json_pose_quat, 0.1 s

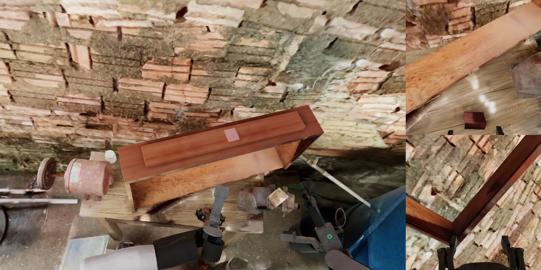R 451 -295 284, 93 33 17, -34 55 76, 70. L 414 -7 80, 52 -15 -84, -29 -96 0, 69. Camera 158 180 1179, 47 -14 -87, -6 -99 13
{"right": {"position": [0.451, -0.295, 0.284], "rotation": [0.628, 0.172, 0.619, 0.440], "gripper": 0.070}, "left": {"position": [0.414, -0.007, 0.080], "rotation": [0.040, 0.949, -0.140, 0.278], "gripper": 0.069}}

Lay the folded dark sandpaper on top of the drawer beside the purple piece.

{"right": {"position": [0.451, -0.295, 0.283]}, "left": {"position": [0.419, -0.009, 0.070], "rotation": [0.043, 0.947, -0.148, 0.283], "gripper": 0.070}}
